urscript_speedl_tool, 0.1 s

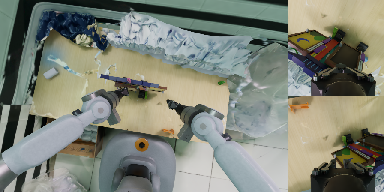R 122 747 19, -25 92 30, -86 -36 36, 20. L -97 764 87, 23 91 35, -91 33 -26, 0. Camera 987, -1 100 6, 100 1 0

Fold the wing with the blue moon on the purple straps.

speedl(in_tool([-0.068, 0.049, -0.006, -0.08, 0.17, 0.69]), a=5) # right
rq_move(205) # right
speedl(in_tool([0.000, 0.000, 0.000, 0.00, 0.00, 0.00]), a=5) # left
rq_move(255) # left
